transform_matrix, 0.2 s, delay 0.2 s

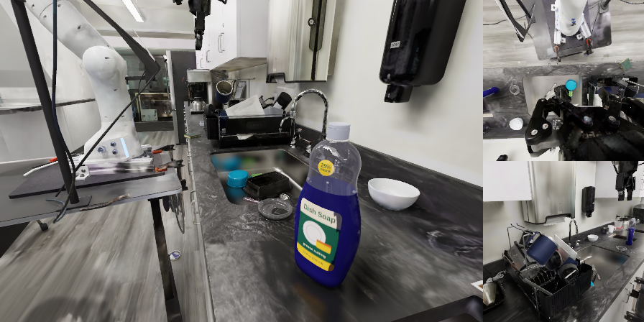R 315 -75 586, -10 3 -99, 20 98 1, 88. Camera 89 -971 464, 39 86 -33, 91 -41 0
matrix: -0.975 0.201 -0.100 0.315 0.199 0.980 0.029 -0.075 0.103 0.009 -0.995 0.586; gripper: 0.088

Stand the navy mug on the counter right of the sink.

matrix: -0.979 0.191 -0.066 0.343 0.179 0.972 0.150 -0.044 0.093 0.135 -0.987 0.566; gripper: 0.045
